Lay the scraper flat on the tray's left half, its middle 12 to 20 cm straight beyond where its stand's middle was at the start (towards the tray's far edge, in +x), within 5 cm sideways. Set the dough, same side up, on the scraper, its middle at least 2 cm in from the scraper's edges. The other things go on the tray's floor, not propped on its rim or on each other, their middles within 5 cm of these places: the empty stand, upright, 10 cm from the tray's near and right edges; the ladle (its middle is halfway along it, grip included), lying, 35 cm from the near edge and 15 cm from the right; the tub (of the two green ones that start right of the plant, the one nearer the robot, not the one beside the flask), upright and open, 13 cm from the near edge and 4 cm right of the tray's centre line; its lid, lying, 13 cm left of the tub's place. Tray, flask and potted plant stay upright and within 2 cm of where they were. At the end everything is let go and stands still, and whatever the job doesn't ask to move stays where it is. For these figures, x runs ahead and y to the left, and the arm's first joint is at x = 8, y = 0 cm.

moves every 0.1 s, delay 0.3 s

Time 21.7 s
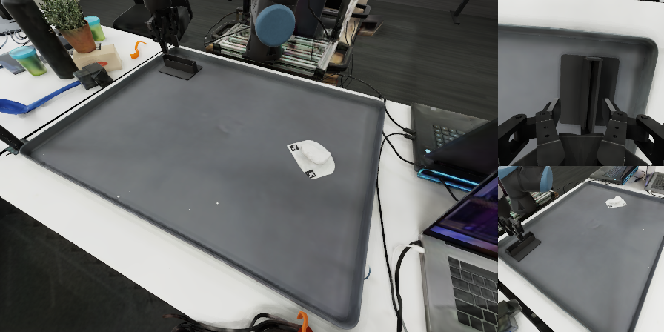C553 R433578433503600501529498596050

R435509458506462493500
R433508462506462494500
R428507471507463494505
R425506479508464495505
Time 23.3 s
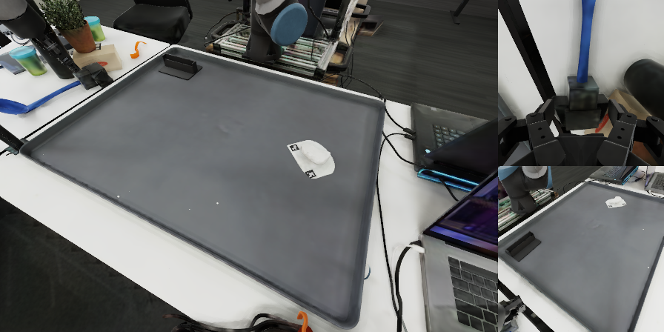C553 R365584411504595531423483562064

R498528510
R500531510
R501526509
R501520507
R501510504
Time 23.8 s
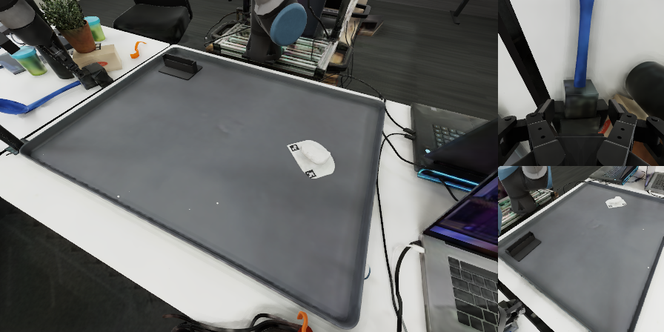C553 R364591413503595530423483561064

R500505502
R500502501500500499460
R500501501500500499460
R500501500500500500460
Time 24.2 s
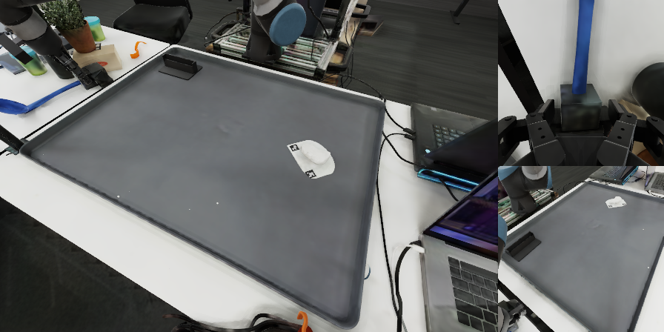C553 R365596415503595530423483561064

R500500500500500500460
R501490496500500500460
R502479492500500499460
R502466487500500500460
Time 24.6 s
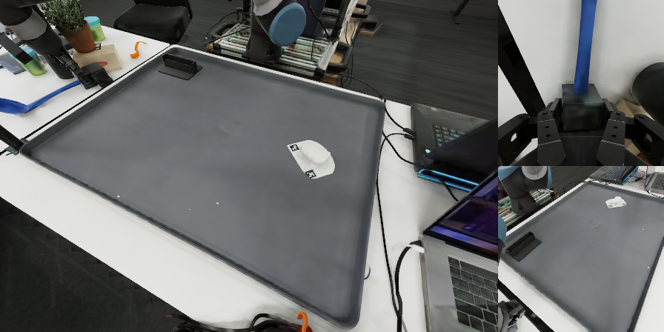C553 R365596415503595530423483561046

R502459484
R502461485
R501466487
R500480493
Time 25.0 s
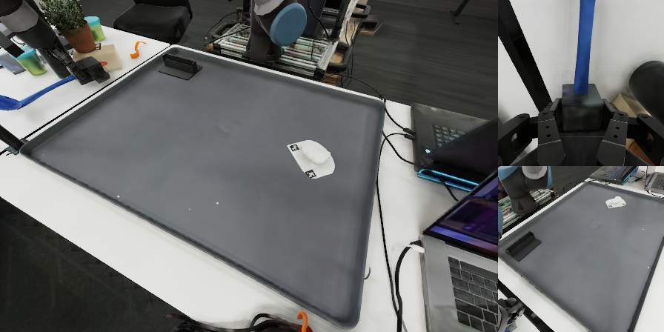C553 R365587412504595531423484561045

R500489495
R500496498
R500496498
R500496499
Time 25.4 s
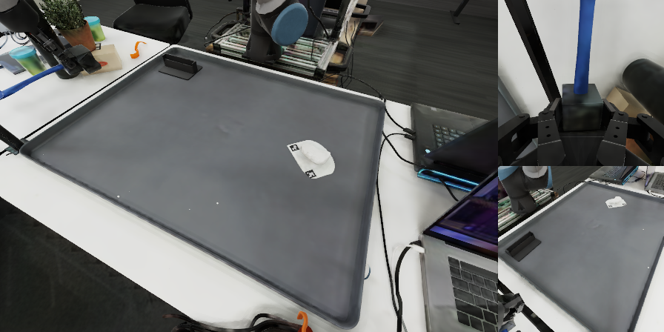C553 R366580409504595531423484561045

R500496499
R500497499
hold
hold
hold
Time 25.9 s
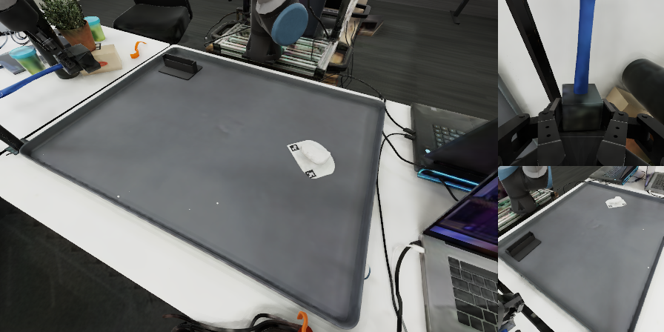C553 R366579408504595531423484561045

hold
R514499495
R528499490500501500490
R551499483500503500490
R562499479500504500490
R574499479500504500490
R575499480500503500490
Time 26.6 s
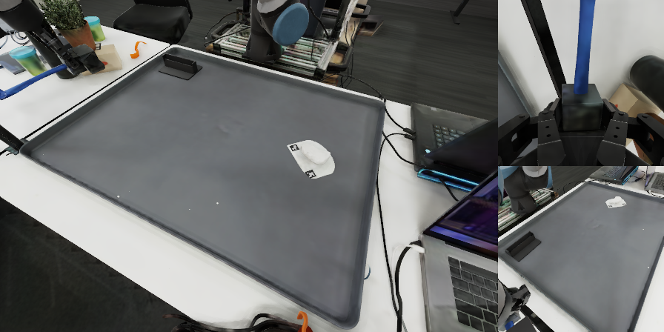C553 R374578405504595531424484562045

R578499484
R578499485500502500490
R579499487
R579499487500502500490
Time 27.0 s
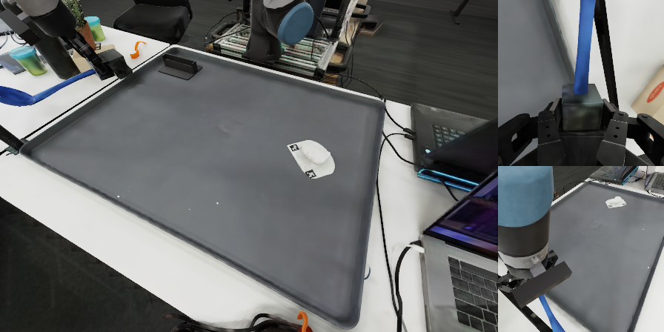C553 R401578397506595530426484565045

R572508488
R566517489500502500490
R540532494
R519539498
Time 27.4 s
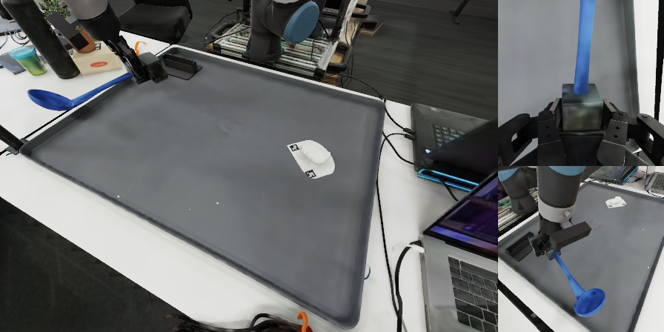C553 R429577392506595530428483567045

R502535501
R501525501
R501512501
R501507501
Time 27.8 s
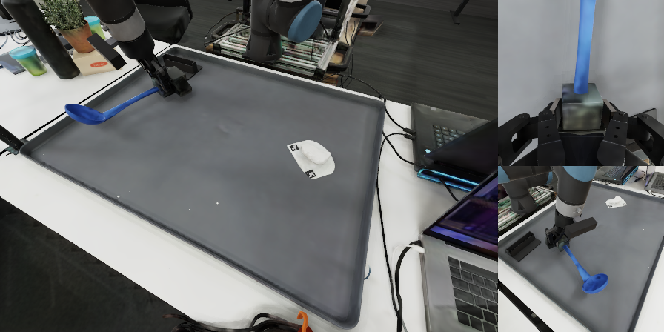C553 R439589390506595530428483568045

R501503501
R501503501
R501503501
R501502501
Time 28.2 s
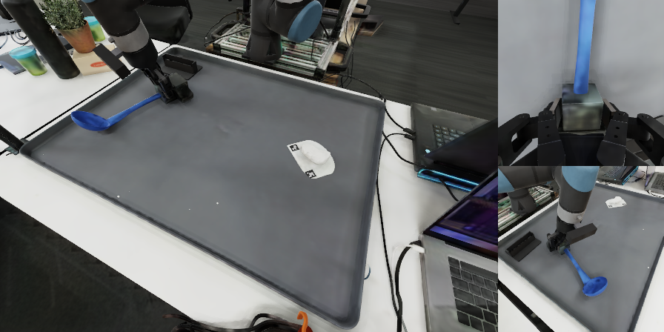C553 R439591390506595530428483568045

hold
hold
hold
R500500500500500500522
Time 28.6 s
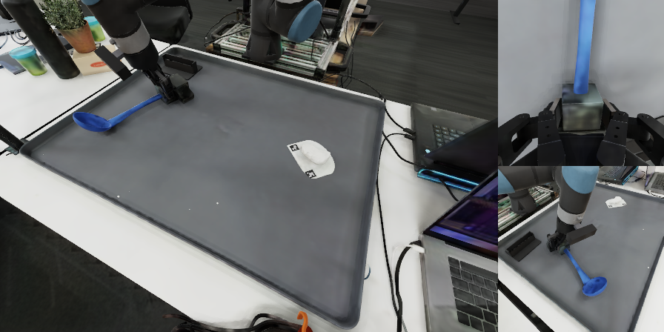C553 R439592390506595530428483568045

R500500500500500500522
R499486496500500500522
R498473492500500500515
R488460502497499502500
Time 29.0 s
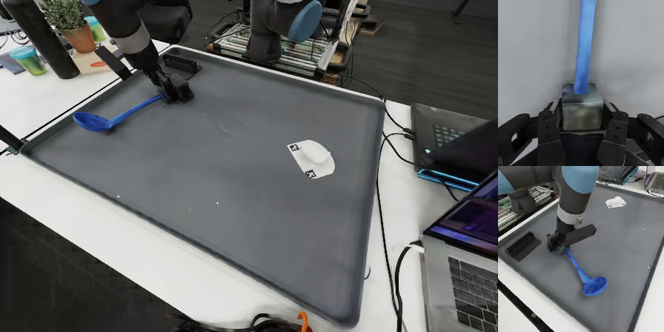C553 R439592390507595530428483568052

R480458515494498505500
R469470539490497508505
R465485553488496509505
R461496564486496510508
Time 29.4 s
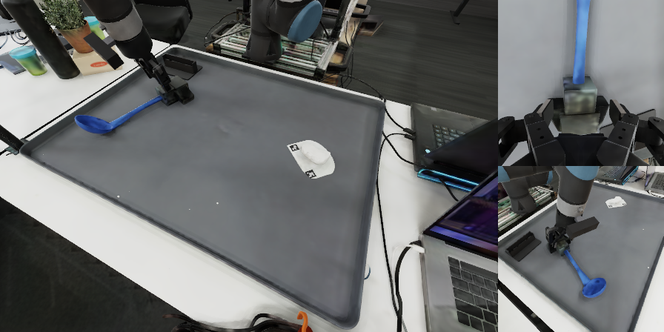C553 R436581391504596527428484567067

R461496565486495510500
R461496564486495509506
R461496564486495509500
R459497563485495509506
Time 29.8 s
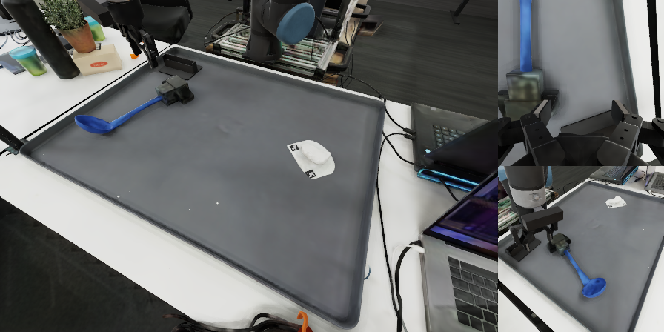C553 R423577412492599512427486566075

R458497563485495509500
R456498561485495509500
R456498561485495509500
R455500560485494509500
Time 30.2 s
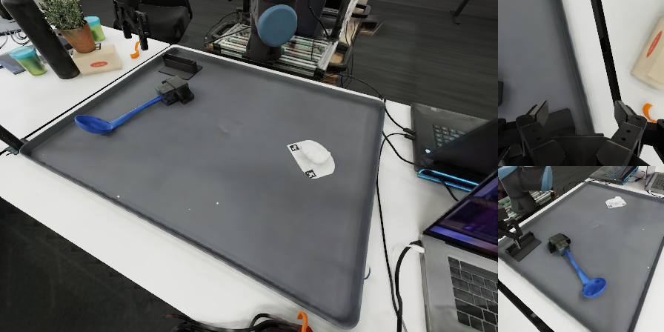C553 R409577435481598493424490564081

R454500559485494508500
R451501558485494508500
R451501558484494508500
R450501557484494508500
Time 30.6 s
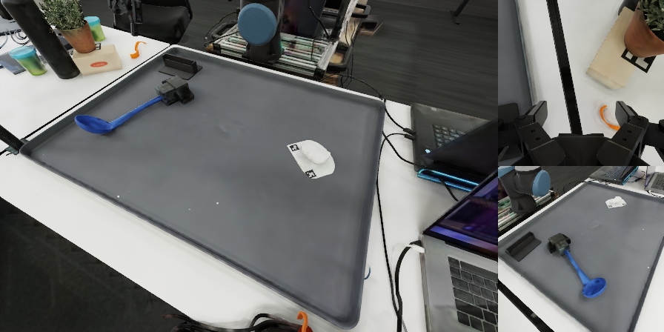C553 R393577457471592473420493560081

R450501557484494508500
R448502556484494508500
R449502556484493508500
R448502555483493507500
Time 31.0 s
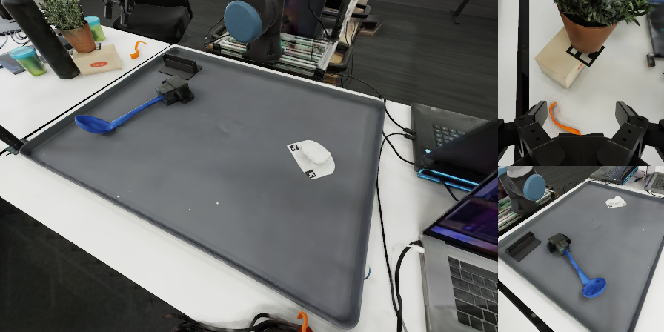C553 R375577478465581453417496555081

R448502555483493507500
R450503553484494507500
R453503551485494507500
R463502540488495505500
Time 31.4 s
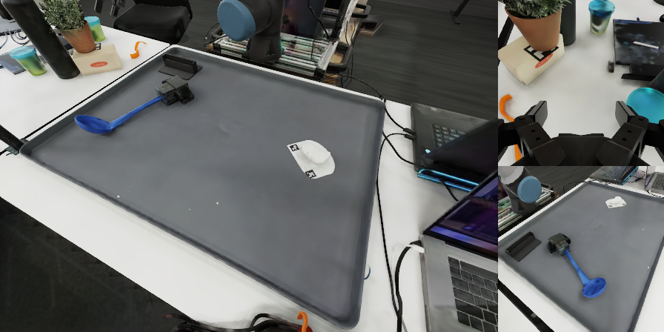C553 R357578498463566434412499548081

R471501531491496503500
R485500516495498502500
R493500508
hold
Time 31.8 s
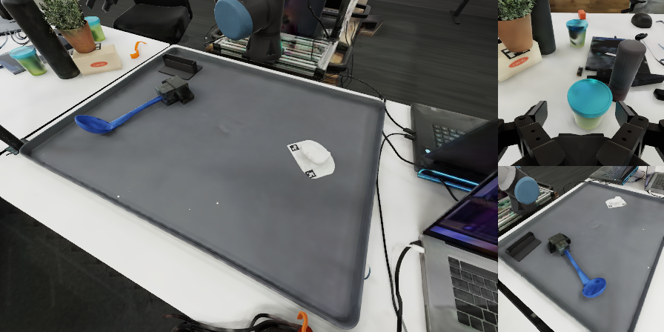C553 R343579514464552422409500542081

hold
hold
R503509501
R507518501500501500500
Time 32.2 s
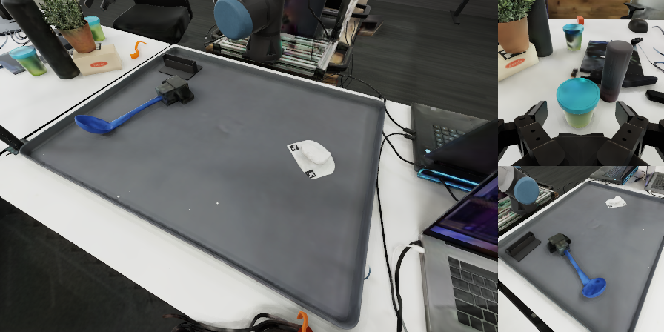C553 R341579515464550421409500542081

R501531490
R493538479
R487536471
R488530470
R490519475
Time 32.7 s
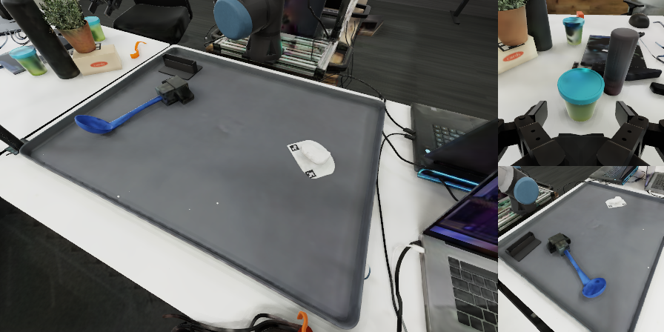C553 R341588513463550422410500543081

R492514480
R496506489
R499503494
R501500498500500499460
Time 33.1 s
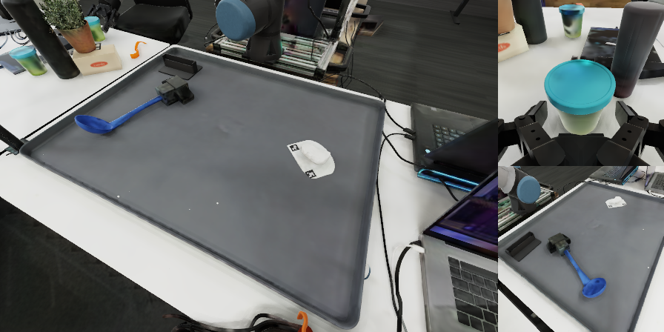C553 R337596504463550422410500543081

R501500498500500499460
R501500498500500500460
R500499499500500500460
R500484499500500500460
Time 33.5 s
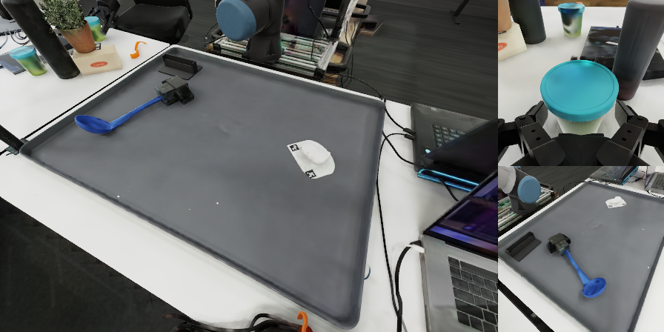C553 R337597503463550422410500543064

R500470500500500500460
R500461500501500501460
R499462501
R499475501
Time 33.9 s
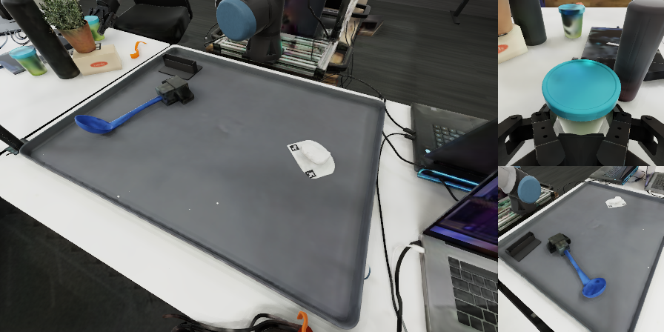C553 R337593503463550421410501543056

R499488501
R499498500
R499498500
hold
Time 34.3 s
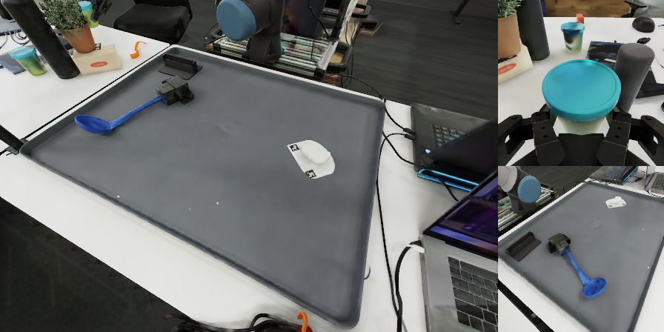C553 R337584503463550422410500543056

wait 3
R513498493500496500490
R525497486500493500490
R545495474500487500490
R556495468500484500490
R566495463500481500490
R567496462500481500490
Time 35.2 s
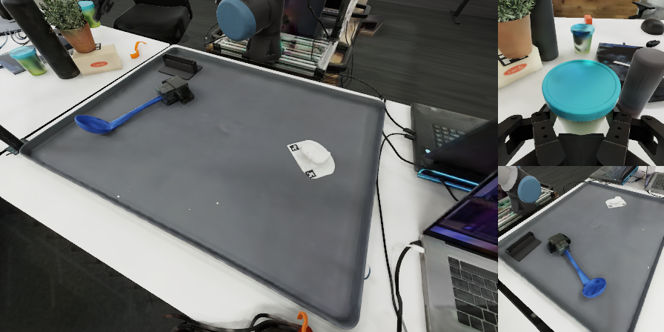C553 R344583498469550419407500536056

R569496460500481500490
R569496459500481500490
R569496459500481499490
R568497460500481499490
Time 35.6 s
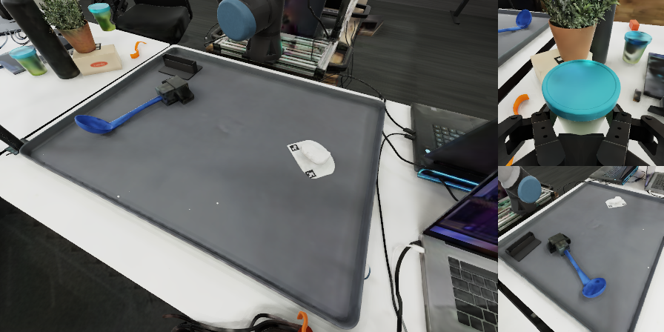C553 R368581484489550414401500513056

R569497459499481500490
R568498459499481500490
R569498458500481500490
R568499459500481500490
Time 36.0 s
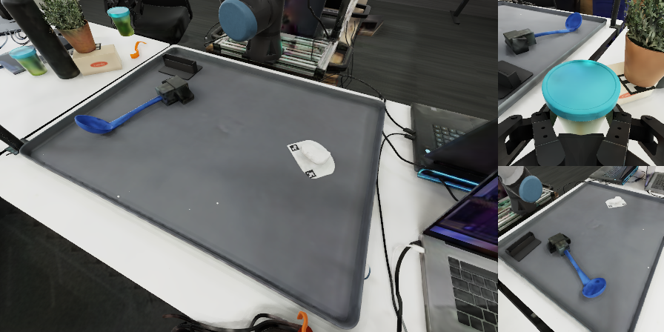C553 R392579469509550414401500489056

R568499459500482500490
R568499459499482499490
R568500458500482499490
R568501458500481500490
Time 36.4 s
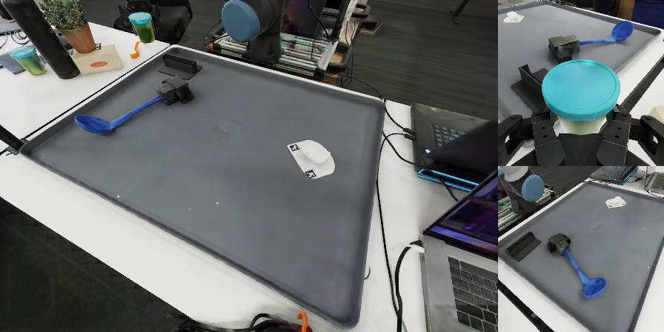C553 R416578454529550419406499466056

R567501458500481500490
R567500459500481500490
R567501459500482499490
R568501459500482500490
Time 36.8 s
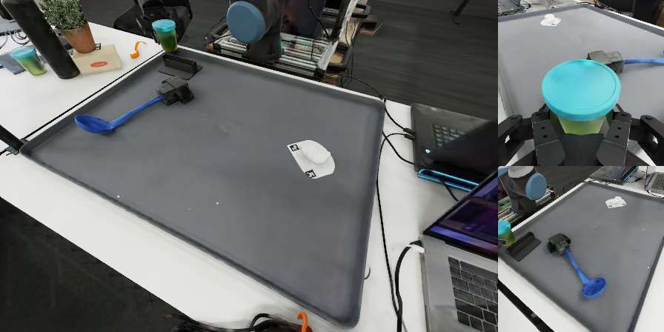C553 R440578439547550428416500445056

R568501459499482499490
R568501459499482500490
R567501459500482499490
R567501459500482500490
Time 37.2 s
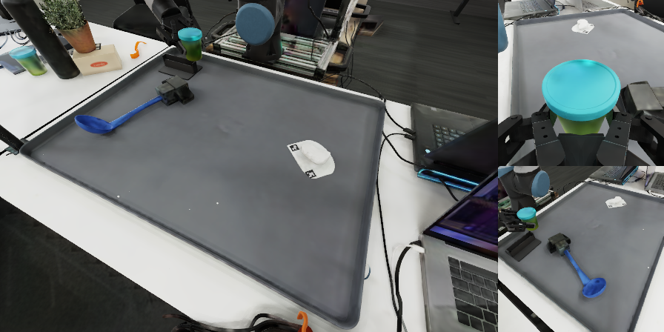C553 R464578423562550440431500428056

R562508462500483499490
R558516465500484500490
R536529479500490499490
R518536490500496500490
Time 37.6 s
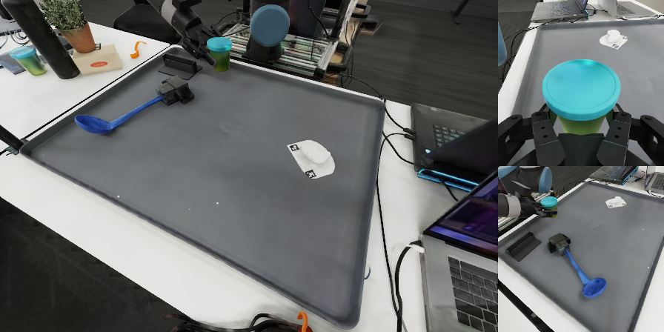C553 R487579408574550456449500414056

R503532499
R502523500
R501510500
R502505500
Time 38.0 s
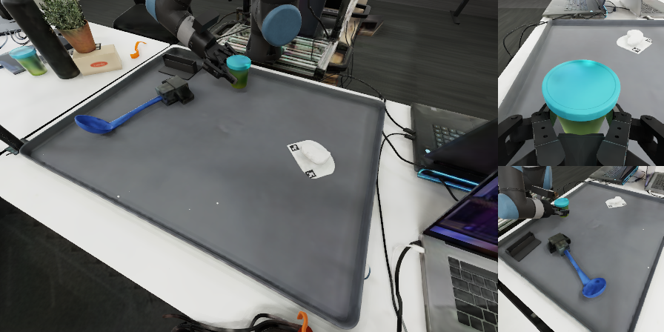C553 R496590402577551462456499410056

R502501500
R502501501
hold
hold
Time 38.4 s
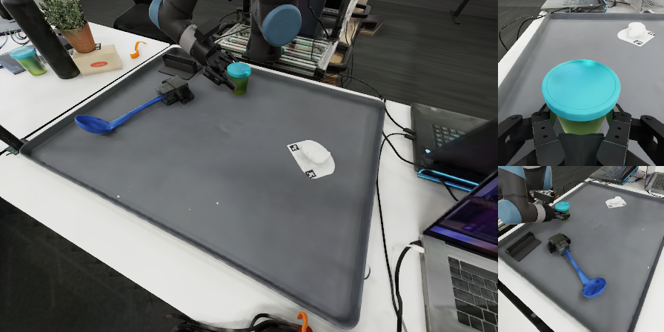C553 R496592403577550462456500410056

hold
R501500500500500499529
R500499500500500499529
R500499500500500500529
R499499500500500500522
R494489503502500503509
R487479505503500506500
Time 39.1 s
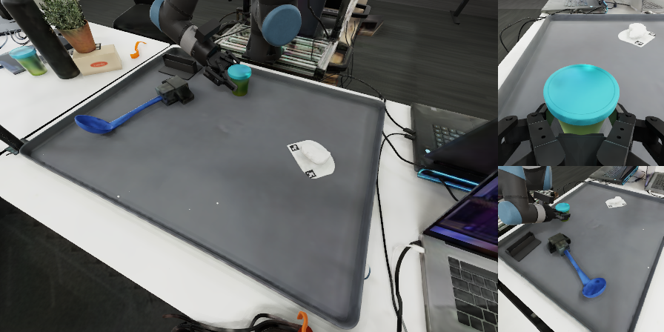C553 R496592403578550462456500410076

R482467508507500516500
R482464508510500523500
R491472504514500531500
R501484499516500533500
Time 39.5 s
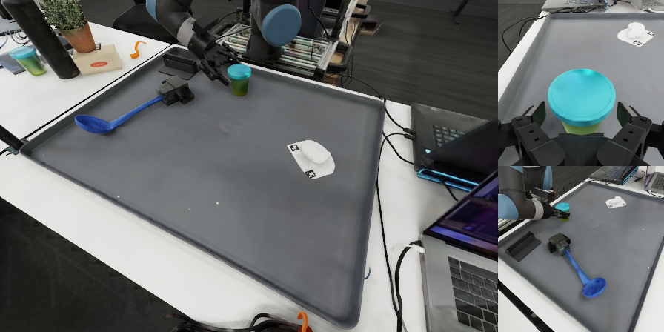C553 R493586404574556464456500410085

R508492496517500535500
R508492496516500535500
R507492497515500533500
R507493497514500531500
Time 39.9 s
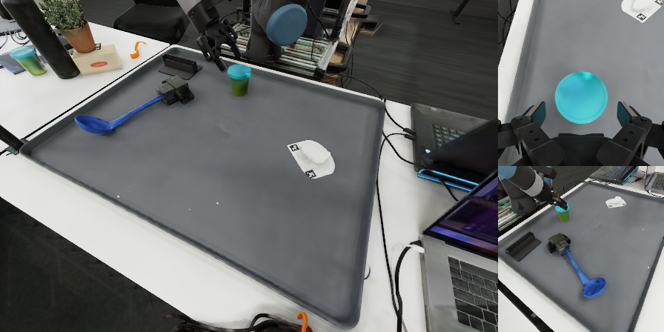C553 R492579405545587478456500410085

R506494498511500524500
R505495498509500519500
R503497499504500509500
R502499499502500504500
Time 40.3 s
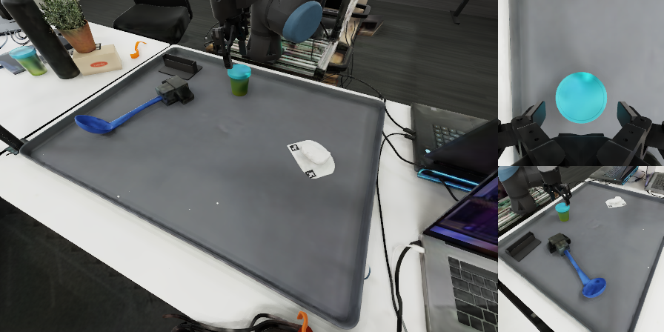C553 R494576404508600496456500410085

hold
hold
hold
hold
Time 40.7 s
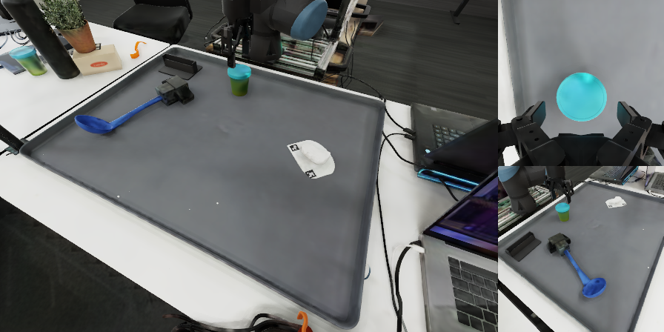C553 R495576403500600500456501410085

R500510499
R501521499
R501525500
R501521500
R501511500
R501506500
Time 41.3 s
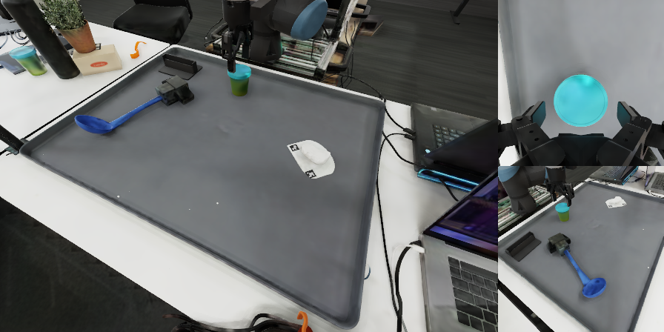C553 R495581403500600500456500410085

R501500501500500500460
R500499501500500500460
R501498501500500500460
R500499501500500500460
